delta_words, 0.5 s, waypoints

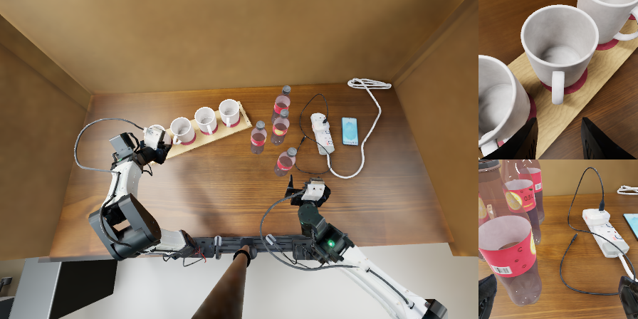R 211 715 183, 7 30 95, 100 0 -8, 93. L -331 758 344, 30 68 67, 92 -2 -39, 32. Camera 879, -3 94 34, 100 4 0

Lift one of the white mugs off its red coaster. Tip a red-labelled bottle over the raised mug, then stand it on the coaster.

R left 31 near 14 tipaway 4 ccw 4 tipright 1 open 1 L right 0 tipaway 0 close 1
